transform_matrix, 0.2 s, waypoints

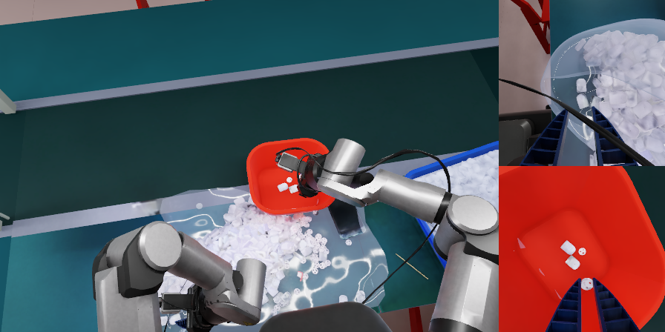R 517 -178 106, 37 11 -92, 80 -54 26, 16. L 205 212 94, 1 64 -77, 99 -9 -7, 30. Camera 120 49 1102, 42 -7 -91, -17 -99 0
right matrix: 0.463 0.803 0.374 0.517 0.837 -0.535 0.112 -0.178 0.291 0.261 -0.920 0.106; gripper: 0.016
left matrix: 0.112 0.994 0.007 0.205 0.763 -0.090 0.640 0.212 0.636 -0.066 -0.768 0.094; gripper: 0.030

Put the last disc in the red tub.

right matrix: 0.739 0.485 0.468 0.556 0.436 -0.873 0.218 -0.128 0.514 0.043 -0.857 0.026; gripper: 0.010
left matrix: 0.106 0.994 -0.003 0.204 0.764 -0.080 0.640 0.212 0.637 -0.071 -0.768 0.094
